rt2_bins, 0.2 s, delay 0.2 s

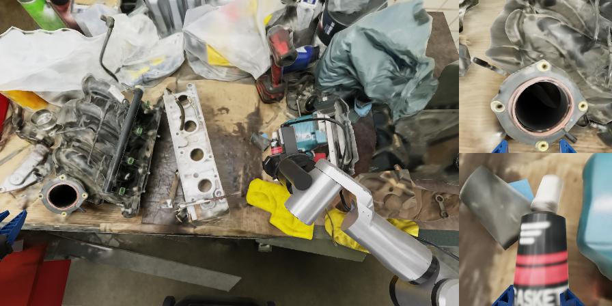R 552 -165 48, 56 13 -82, 24 -97 1, 26. L 326 391 264, 71 5 -70, 7 -100 0, 30. Camera 291 -34 756, 35 2 -94, 5 -100 0

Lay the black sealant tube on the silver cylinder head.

0 122 149 159 128 128 128 255 128 128 128 128 128 128 179
